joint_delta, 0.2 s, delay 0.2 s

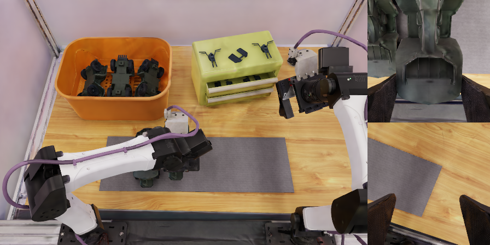R joints 0 77 84 -63 -12 -16, 303 -282 243, 52 20 -83, 35 -94 0, 84. L joints -65 87 70 -57 -30 -61, 180 58 138, 54 1 -84, 0 -100 -1, 78. Camera -183 21 969, 51 2 -86, 1 -100 -1

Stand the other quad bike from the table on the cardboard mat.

R500500500500500500501 L498513423583498491484
